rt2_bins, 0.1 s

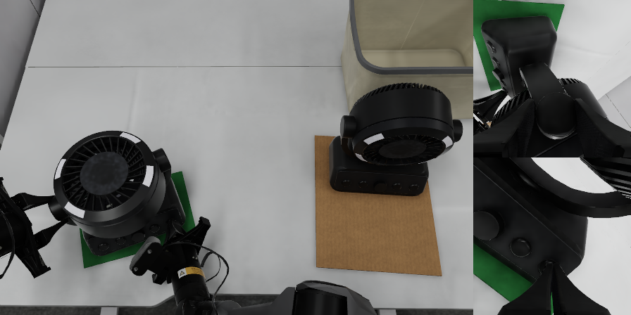R 254 147 47, 84 32 -45, 54 -61 58, 0. L 233 335 182, 60 -36 -71, 78 47 41, 39. Camera 0 3 854, 45 2 -89, 2 -100 -2

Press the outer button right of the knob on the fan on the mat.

0 130 129 127 128 128 128 255 128 128 128 128 128 128 204
